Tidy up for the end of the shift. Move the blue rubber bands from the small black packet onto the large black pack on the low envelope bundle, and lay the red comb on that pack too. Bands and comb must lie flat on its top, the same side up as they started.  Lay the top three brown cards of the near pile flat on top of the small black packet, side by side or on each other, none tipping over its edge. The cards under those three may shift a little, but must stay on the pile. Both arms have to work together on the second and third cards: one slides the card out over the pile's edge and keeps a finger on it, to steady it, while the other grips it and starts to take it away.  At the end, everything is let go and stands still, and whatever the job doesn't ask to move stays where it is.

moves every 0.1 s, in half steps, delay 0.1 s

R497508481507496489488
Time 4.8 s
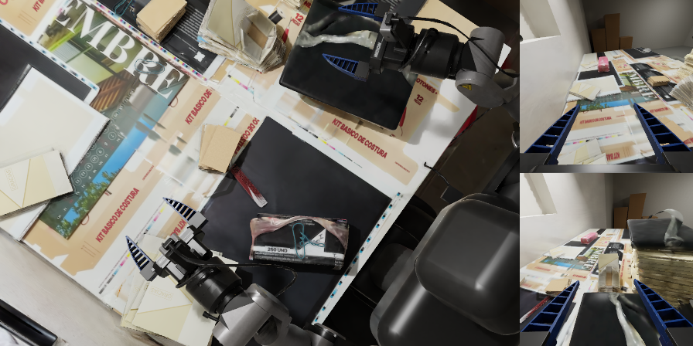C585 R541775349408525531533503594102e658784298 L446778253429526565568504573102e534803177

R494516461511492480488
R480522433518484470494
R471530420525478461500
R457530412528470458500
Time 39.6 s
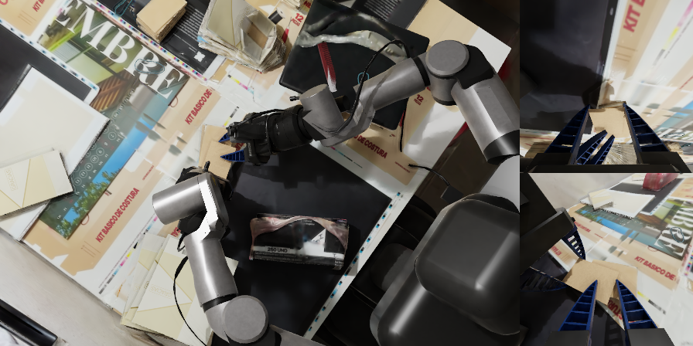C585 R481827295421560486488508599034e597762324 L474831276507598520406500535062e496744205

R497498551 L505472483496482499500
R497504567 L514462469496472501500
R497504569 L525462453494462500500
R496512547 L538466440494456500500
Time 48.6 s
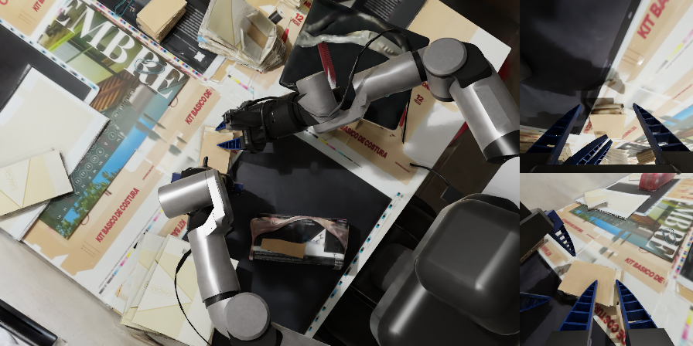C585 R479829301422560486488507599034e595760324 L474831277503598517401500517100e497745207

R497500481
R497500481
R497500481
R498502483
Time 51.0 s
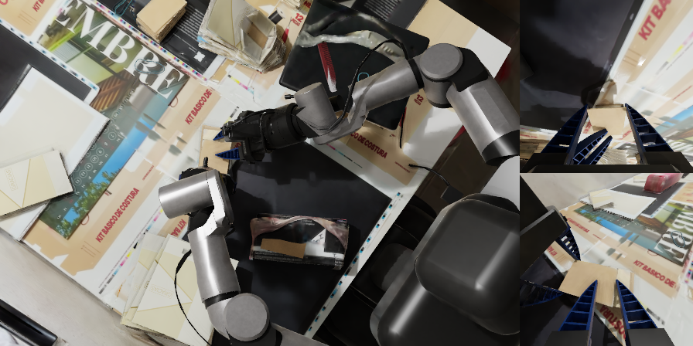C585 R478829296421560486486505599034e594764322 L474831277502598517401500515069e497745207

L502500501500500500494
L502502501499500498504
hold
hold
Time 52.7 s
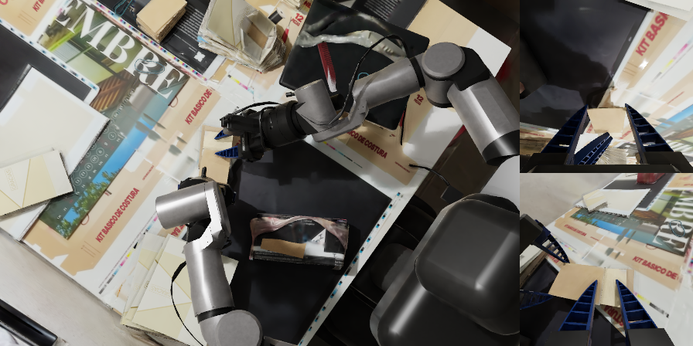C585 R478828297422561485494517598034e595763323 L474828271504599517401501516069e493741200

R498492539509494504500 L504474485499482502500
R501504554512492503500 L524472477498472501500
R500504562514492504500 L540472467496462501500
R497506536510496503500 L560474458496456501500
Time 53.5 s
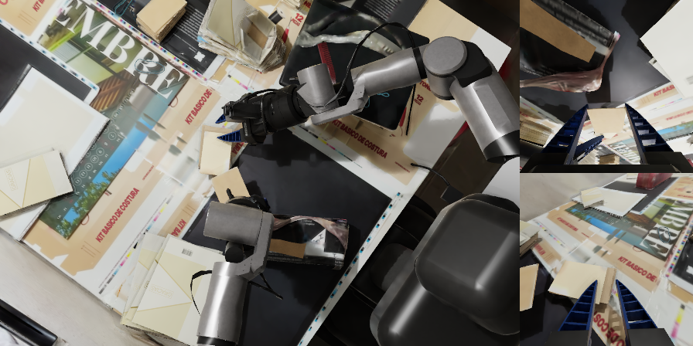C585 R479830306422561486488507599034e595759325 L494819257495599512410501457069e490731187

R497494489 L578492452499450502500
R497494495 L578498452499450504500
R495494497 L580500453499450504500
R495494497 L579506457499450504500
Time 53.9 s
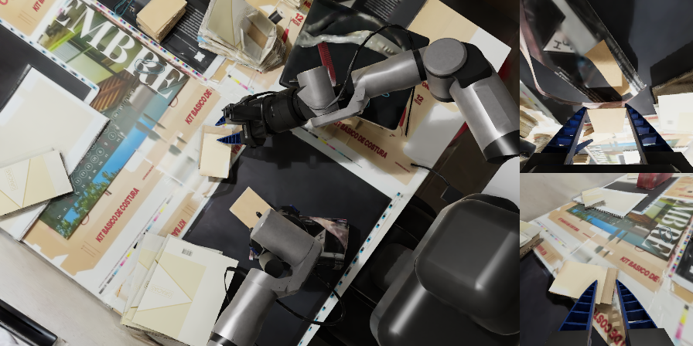C585 R479830305422561486488508599034e595760324 L511818247490599509435500424069e490728186

R497492497 L573510459501452504500
R496494499 L556514467501464504500
R496494501 L539516475501472502500e513486538
R498496501 L525516484501480502500e512478532
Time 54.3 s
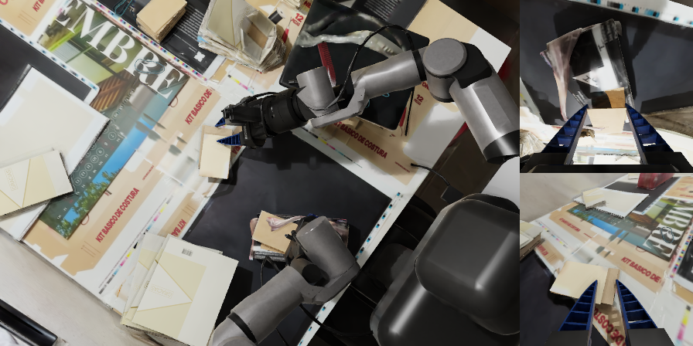C585 R479830304422561486488508599034e595760324 L525821240485599506464500407069e492729193

R498496501 L511512490501486504500
L505512495499490502500
L501512496499494502500
L497508497e507482512
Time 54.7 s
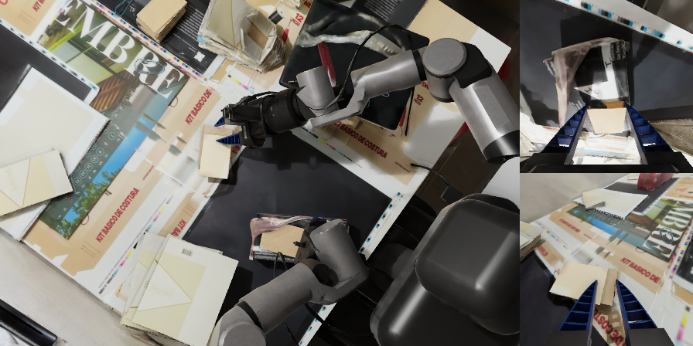C585 R478830305422560486488508599034e595760324 L528823238484599505473500404069e493728198

L497504497e506478508
L494498498
hold
hold
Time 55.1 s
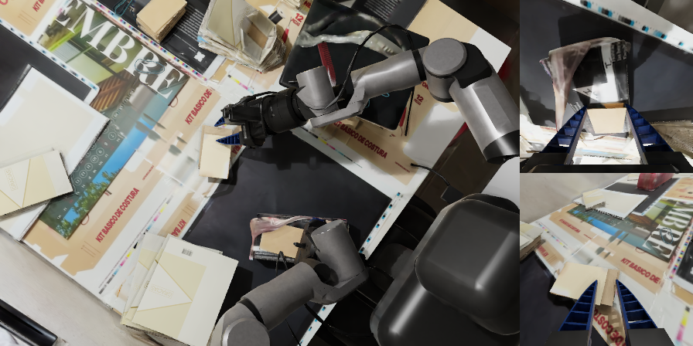C585 R478829305422560486488508599034e595760324 L528824238483598505474500403069e494726199

hold
hold
R500500494 L500498500500500500531
R500502485 L500498500500500500531
R502504478 L495486503498506499520
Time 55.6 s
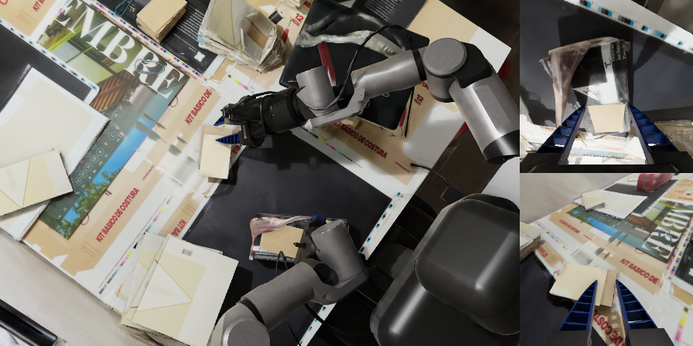C585 R478829305421560486488507599034e595761324 L528824238483598505474500403088e494725199

R503504474 L490474506498512499500e505466489
R502504476 L475468525501524498500e502462478
R500504475 L459470531499532498500
R500504475 L440478540499538498500
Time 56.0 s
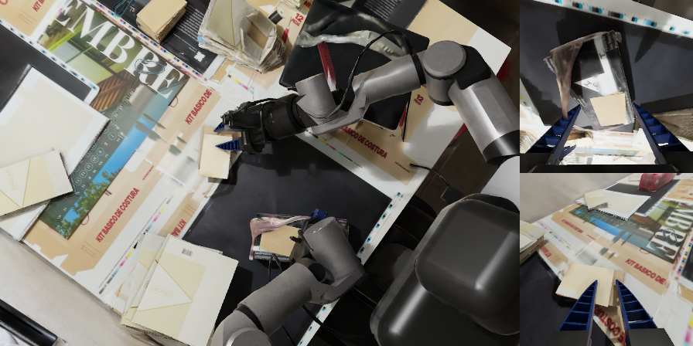C585 R478829301421560486488507599034e595763323 L525819240485599505460498408099e494720196

R498502475 L428482554499546498500
R500504475 L421488558499548498500
R500502477 L421496558501548496500
R499502479 L420502560501546496500
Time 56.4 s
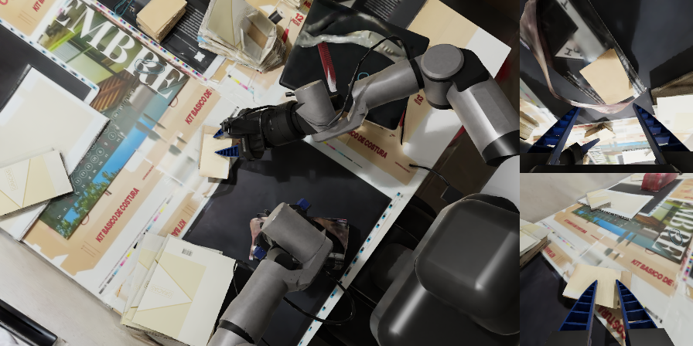C585 R478829297421560486488507599034e595765322 L510817250490599507429497430099e493720191

R499502481 L420506560501546496500
R501506488502498501500 L422512560503550497500e494550517
R502510492506494502500 L421518558502548499500e496556524
R503508495 L427526558501548498500
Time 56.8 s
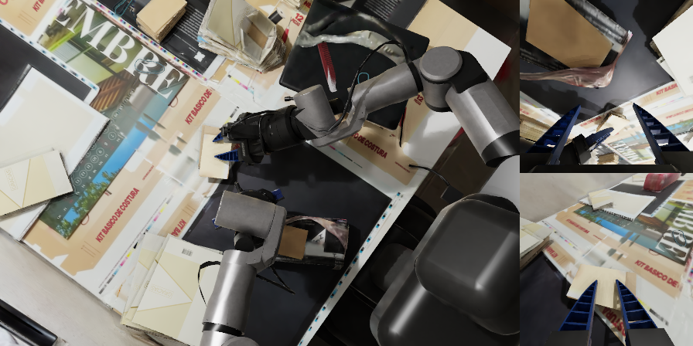C585 R477829295421560486487506599034e594766321 L493819262495599510407499463099e492727193

R503508497 L429530558503548497500
R502506499 L440532549503540497500
R502506499 L449534536502534499500
R502506499 L470532527502526499500
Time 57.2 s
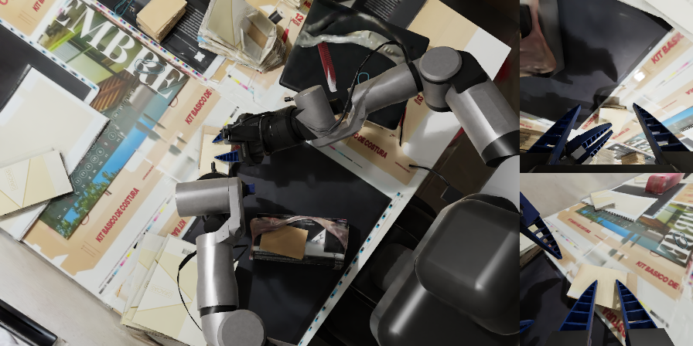C585 R477830294421559485485505599034e594766321 L479825272499599512400500497099e494737202

R502506499 L481530518502516499500
R502506499 L491526512502512499500
R502506499 L496522507502510499500
R502504499 L500512506
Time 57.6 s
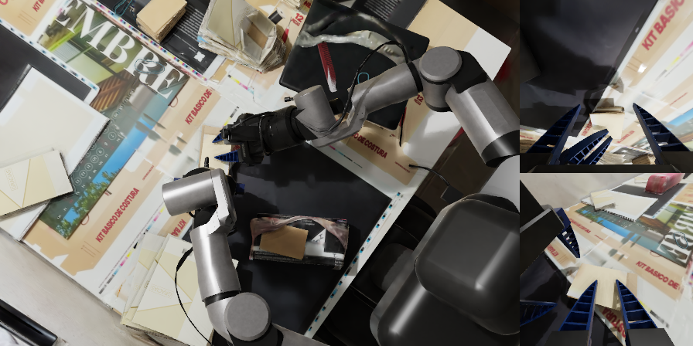C585 R477830294421559485485505599034e594766321 L475831275501599513401500511099e497743207

R502504499 L503502505
R502504499 L503498505
R502504499 L501498504
R502504499 L501498504
R502504499 L503498503
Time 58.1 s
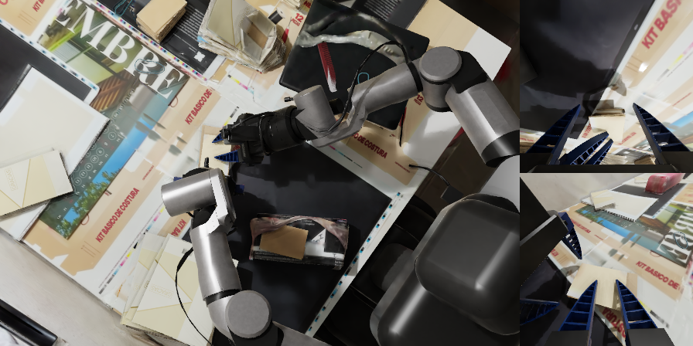C585 R477830294421559485485505599034e594766321 L475832275502599513401500512099e497744208

R502504499
R502504499
R502504499
R502504499
R503496503
R504488507
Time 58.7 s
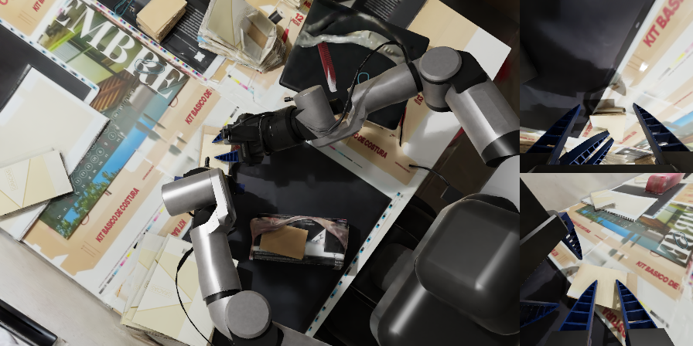C585 R477830294421559485485505599034e594765321 L475832275502599514401500512099e497744208

R506488524498502499500
R502488540496504501500
R500496541
R499504535498504499500
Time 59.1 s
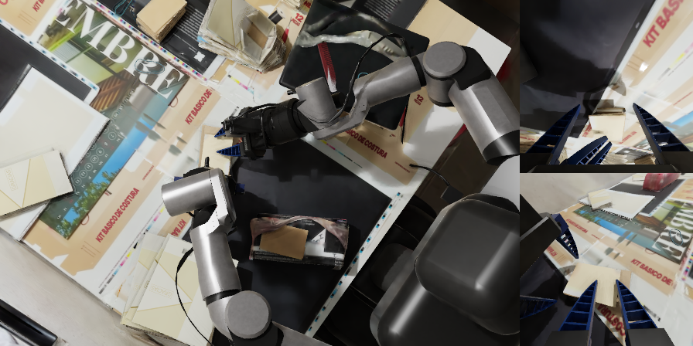C585 R478829299421560485487507599034e595763323 L475832275502599514401500512099e497744208

R499504512
R497500497
R496496491
R498496491
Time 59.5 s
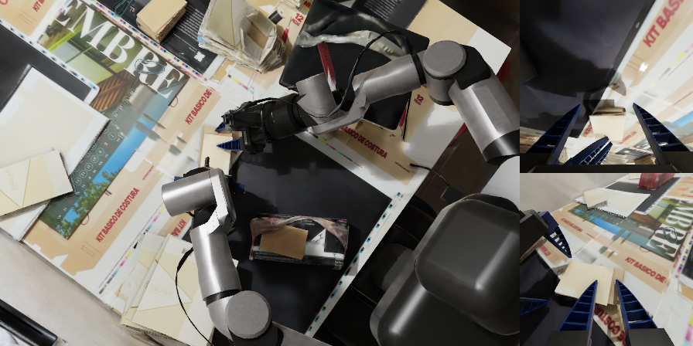C585 R478830301422560486488508599034e595762323 L475832275502599514401500512099e497744208

R499496498
R499496498
R499496498
R499496498
R499496498
R498496499
hold
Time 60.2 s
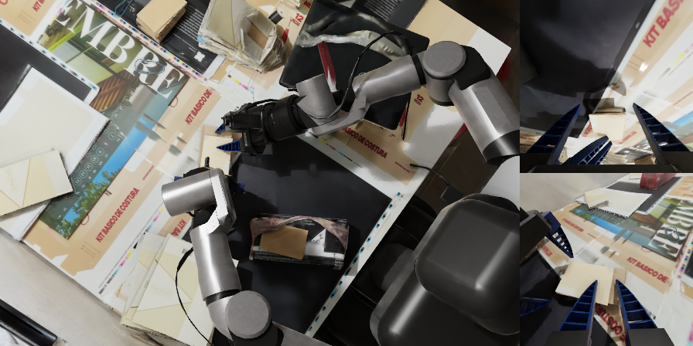C585 R479830301422560486488508599034e595763323 L475832275502599514401500512099e497744208

R498498493
R498498485 L501500498
R499500479
R499500481
R499500481
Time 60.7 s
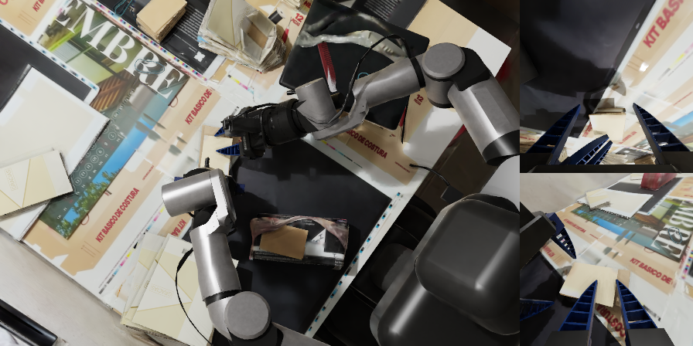C585 R478830298421560486488508599034e595764322 L475832275502599514401500512099e497744207

R497498481
R498498483
R497500487
R500504492504496501500
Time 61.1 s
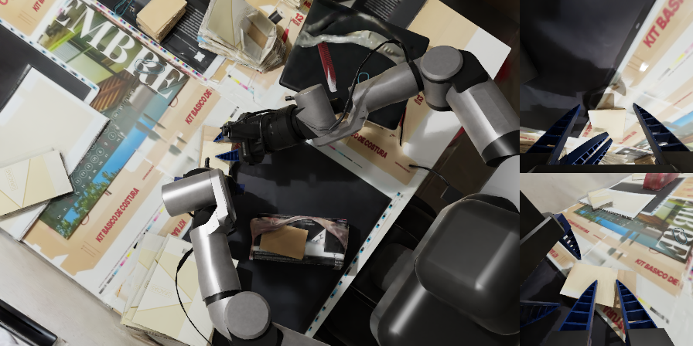C585 R478829295421560486488508599034e595766321 L475832275502599514401500512099e497744207

R501506496506494502500
R502506501
R501504504
R501502504
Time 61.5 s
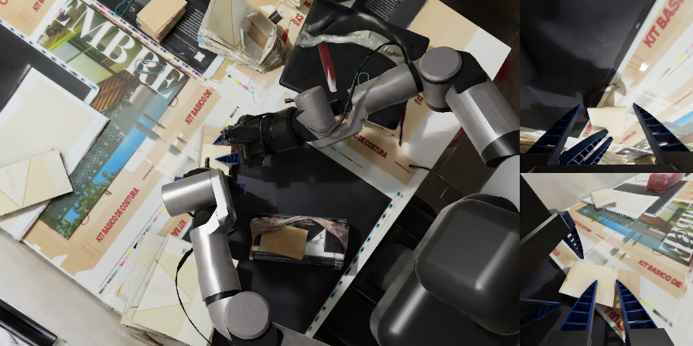C585 R478830293421560485485506599034e594766321 L475832275502599514401500512099e497744207

R501502504
R501502504
R501502504
R501502504
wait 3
L500500500500498500463
R502504501 L502500499500494500463
L502500499499496502477
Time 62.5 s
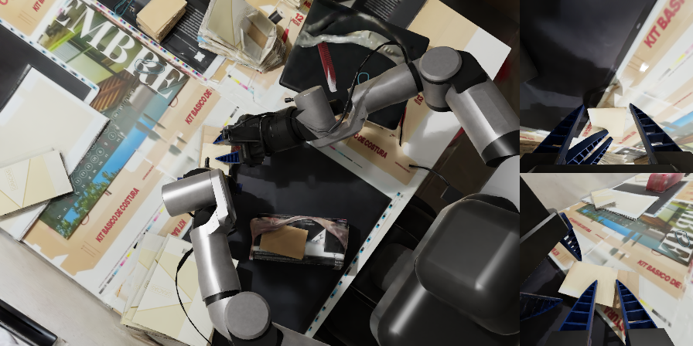C585 R478830294421560485485506599034e594766321 L475832275502599514401500511077e497744207

L501500498499500502494
L500500500500502500494
L500500500498500499495
L501500498498500499505
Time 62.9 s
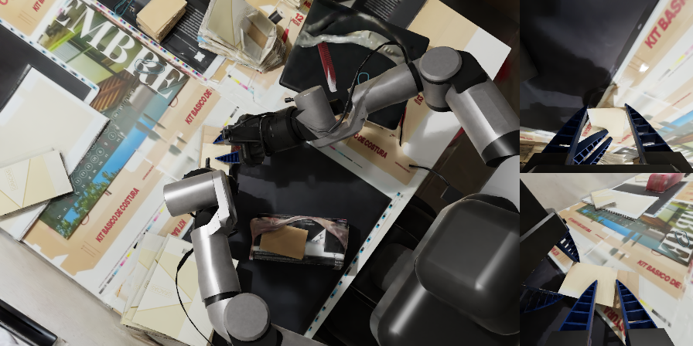C585 R478830294421560485485505599034e594766321 L475832275501599514401500510068e497744207

L500500500
hold
hold
R500502500498502499500
R500502500496504499500
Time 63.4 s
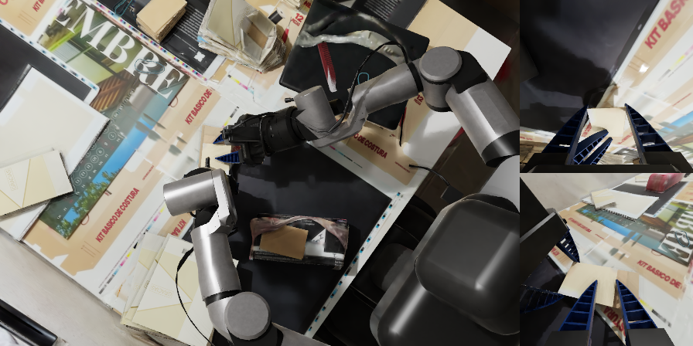C585 R478830294421560485485506599034e595766321 L475832275501599514401500510068e497744207

hold
hold
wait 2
L502500494
L501500490
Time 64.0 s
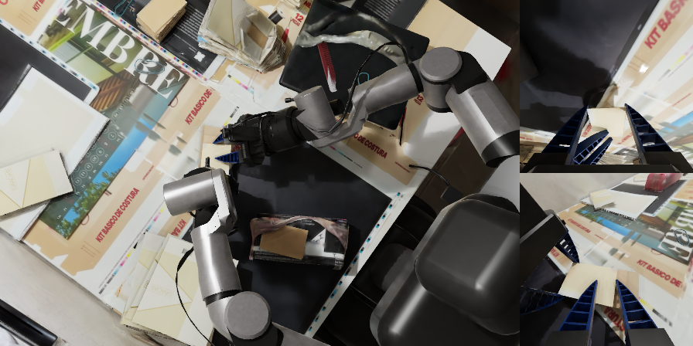C585 R477830294421559485487507599034e595766321 L475832275501599513401500510068e497744207

L500500485
L498500483
L496500476
L495502470
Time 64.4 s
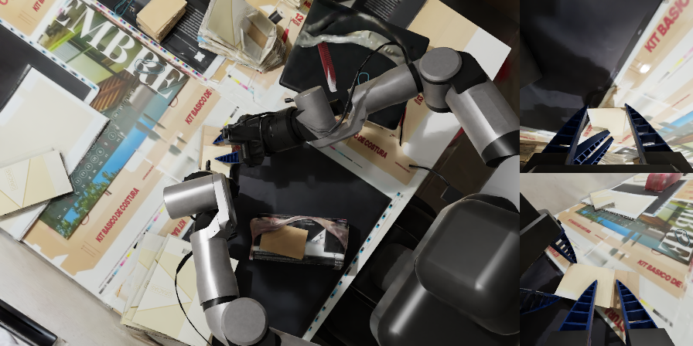C585 R477830294421559485487507599035e595766321 L476831273502599514401500511068e495743204

R501502502492506498500 L493502463
R499500502485514496500 L493502457
R498500501485512496500 L491496454
R498500499488508497500 L493492455
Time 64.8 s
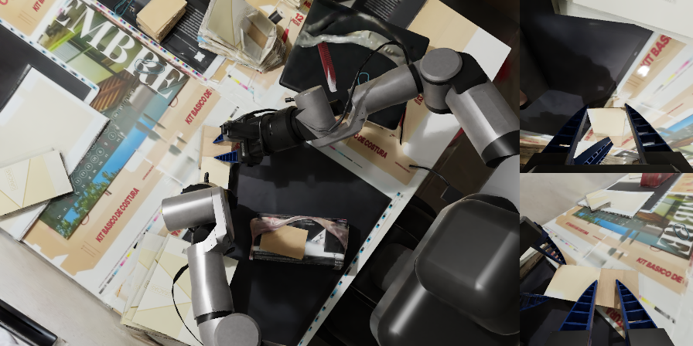C585 R477830294421560486492514599034e595767321 L475831266502599513401500511068e493741197

R500500500494504498500 L500476467500492500500
L507464481500484500500
L526450486500474500500
L541446478498462499500
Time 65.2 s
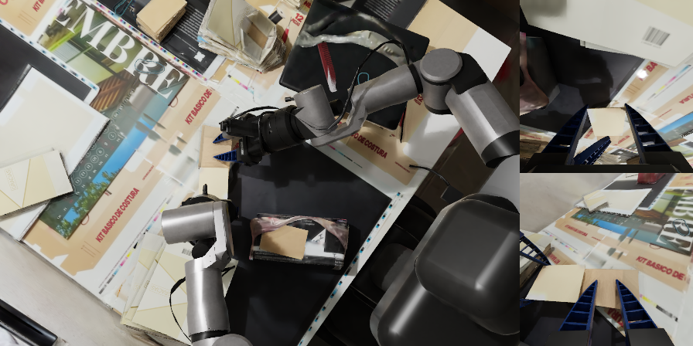C585 R477830294421560485495517598034e595767321 L476826260501599513400501501068e491736190

L561450472498456501500e495466462
L573456467498450501500e497470464
L584462472500450500500
L582468472500450500500
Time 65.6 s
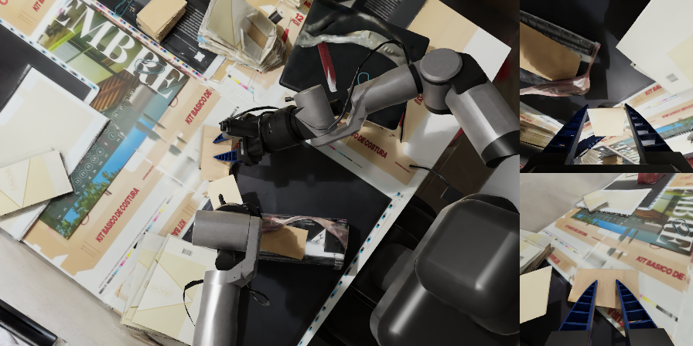C585 R477830294421560485495517598034e595767321 L489817253497599510407500464068e490729183

L584480470499450502500
L583488466499450502500
L585496466499450502500
L583502468501450502500
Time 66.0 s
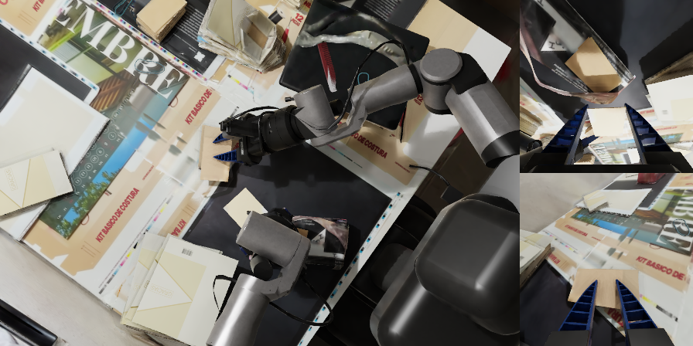C585 R477830294421560485495517598034e595767321 L507813246492599507429500430068e491724183

L582512470501452502500
L576520470501454502500
L558528476501464502500
L542530482499474502500
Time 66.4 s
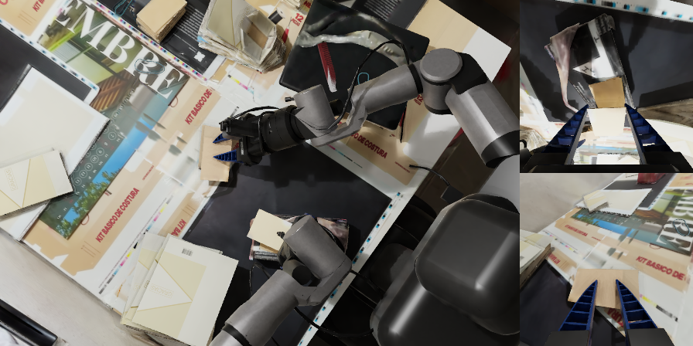C585 R477830294421560485495517598034e595767321 L522816240488599505460500408068e492724189

L528530487500480500500e509496535
L518530492500486500500e511492530
L505522495499492502500
L504520499500494500500
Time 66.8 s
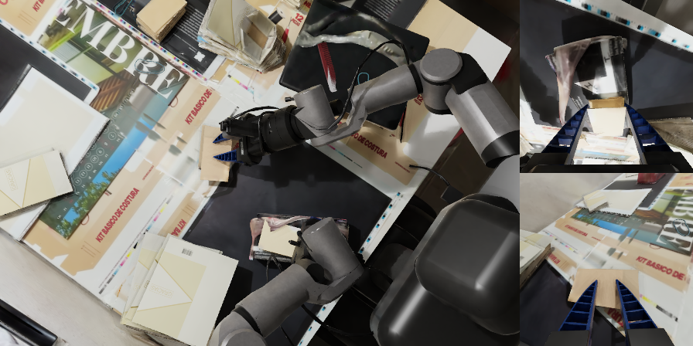C585 R477830294421560485495517598034e595767321 L527822238486599503473499404068e493725196

L502512499
L502504499
Le503492503
hold
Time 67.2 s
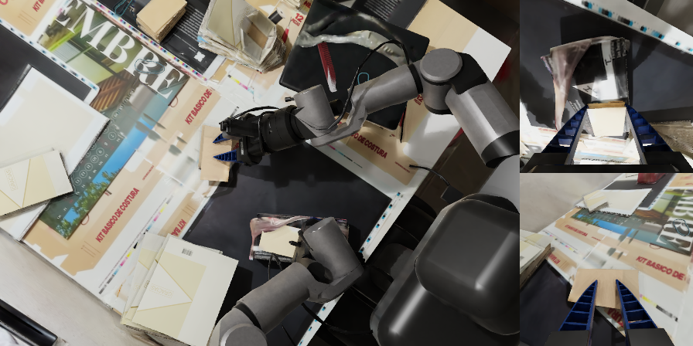C585 R477830294421560485495517598034e595767321 L527823238486599503475499403068e493726197

hold
hold
hold
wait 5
R501502504 L500500500500500500524
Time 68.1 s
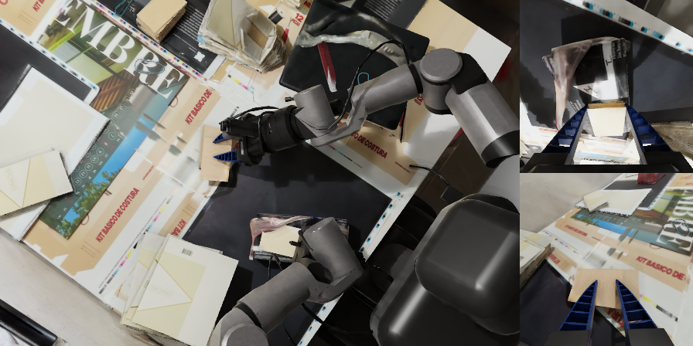C585 R477830294421560485495517598034e595767321 L527823238487599503475500403068e494725197

R502500509 L500498500500500500524
R502500515 L498482499500500500515
R503502521 L496468501
R502502523 L475452508
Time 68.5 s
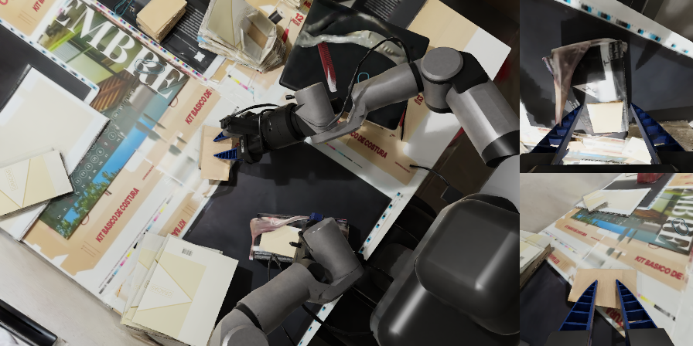C585 R477829296421560485495518598034e595766321 L527822237487599502475499403091e494723196

R504502526 L456444509e502450459
R502502523 L443450512e502456453
R501502519 L438462509
R500494506 L451472504
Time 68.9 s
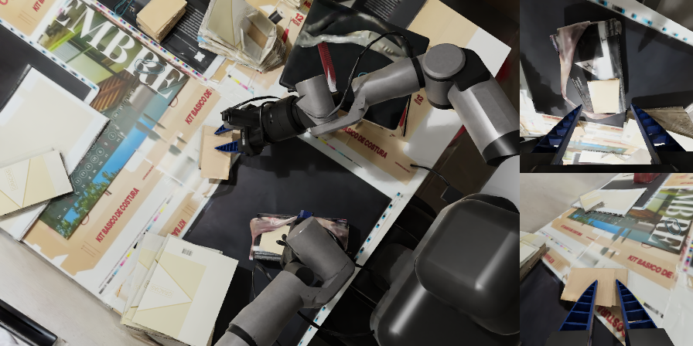C585 R478830300421560485495518598034e596764322 L519812238487599503474499403091e494716189

R501488504 L464474505
R500476500 L482484506
R497466497 L492492506
R501450496505494505500 L499496504
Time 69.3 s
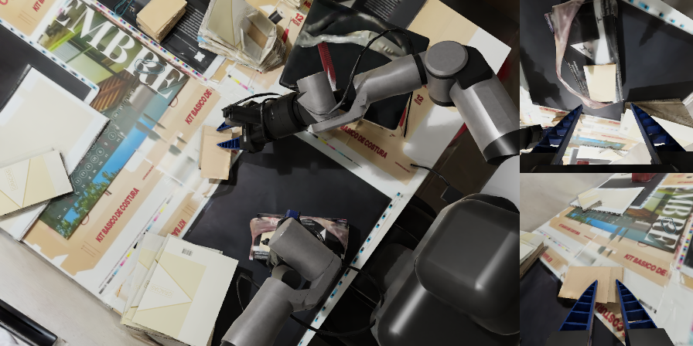C585 R479829302422561486496517598034e597763324 L513809238487599502475499403091e494714184

R511440499509492506500 L499496504
R516440500513490505500 L499496504e504488501
R519444499513488505500 L499496504e506488502
R515452498511488505500
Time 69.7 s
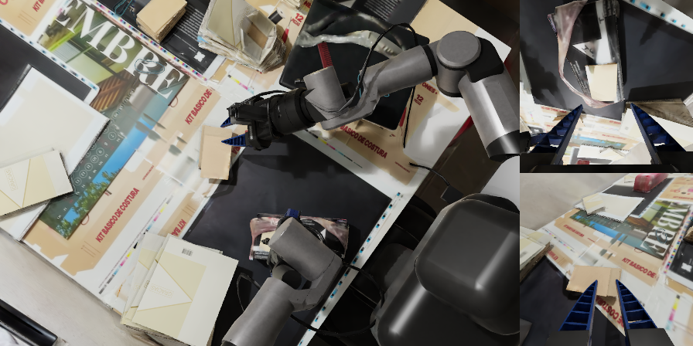C585 R483820303422561486491510599034e600758327 L513808239487599503475500403091e494713184

R511462499509490504500
R503476495505494503500e512498503
R500488494e506506500
R495490488
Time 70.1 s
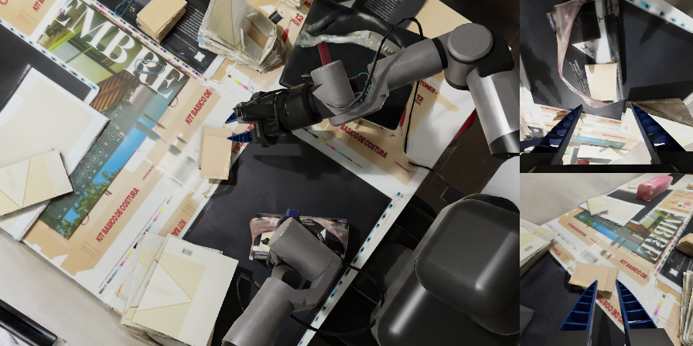C585 R486816304422561487486504599034e603755329 L513808239487599503475500403091e494713184

R495488488
R495488488
R494488490
R495492495
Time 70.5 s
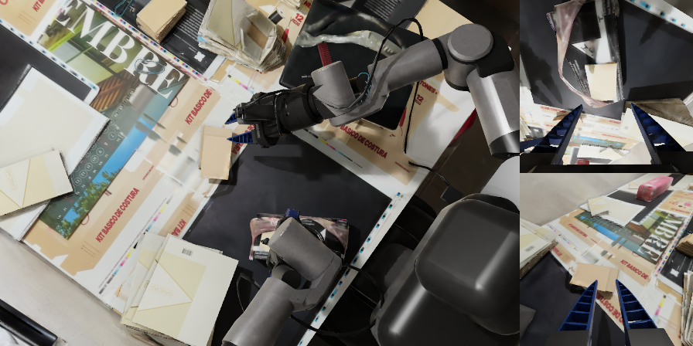C585 R485815303422561486486504599034e603755329 L513808239487599503475500403091e494712184

R495494495
R497496497
hold
hold
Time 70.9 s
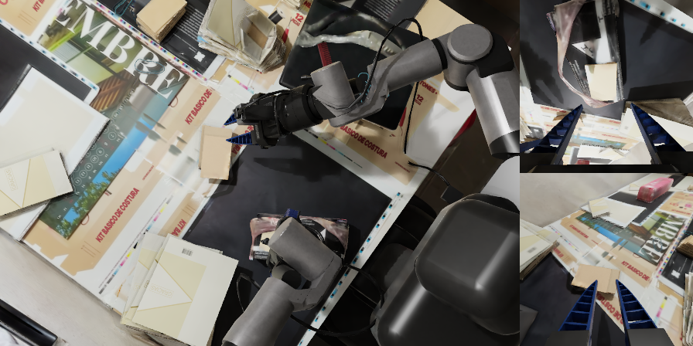C585 R485815303421560486485504599034e603755329 L513808239487599503475500403091e494712184

hold
L487508511500512500460
L476514521498524499460
L462522536497538497462
L451526547497548497482
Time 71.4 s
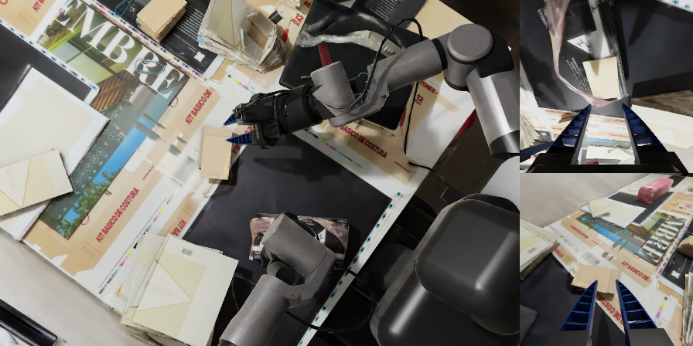C585 R485814303421560486485504599034e603755329 L510810243487599504461499408052e494714185

L443528551499550498493
L443528553499552496500
L440528555499552496500
L440526557501554498500e495552528
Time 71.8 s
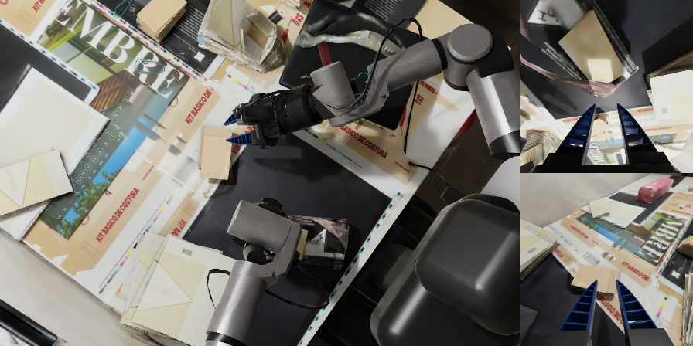C585 R485814303421560486485504599034e603755329 L498815253492599506427498431040e493721189

L443526560501554498500e498556532
L446528558501552496500
L446530556503552497500
L447532554502552499500
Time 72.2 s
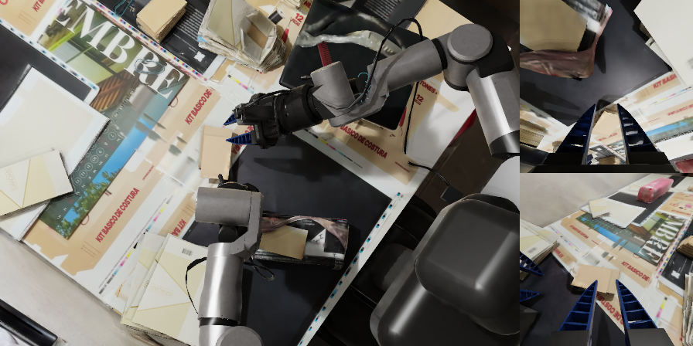C585 R485814303421560486485504599034e603755329 L485821265496600509405499469040e493731197

L460534543502544499500
L471534534502536499500
L480530520502524499500
L490524514502516499500
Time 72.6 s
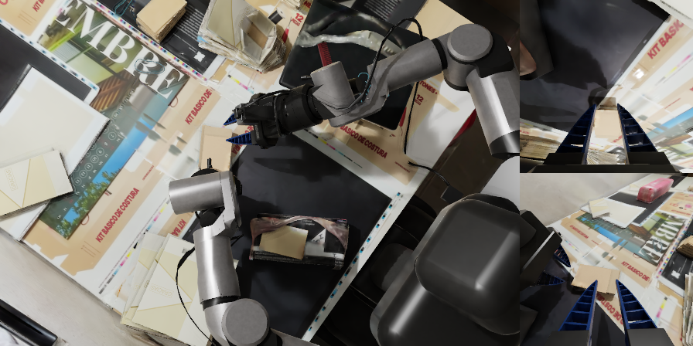C585 R485814303421560486485504599034e603755329 L477828273500599511400500501040e496740205

L496520509502512499500
L498518506502508499500
L501510504
L501502502
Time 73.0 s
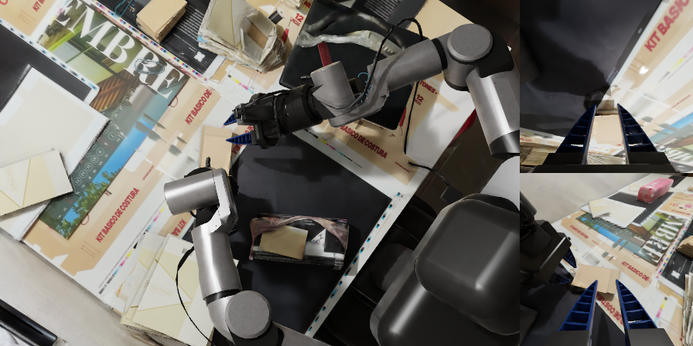C585 R485814303421560486485504599034e603755329 L476832274501599512400500509040e497743208

L501498502
hold
hold
hold
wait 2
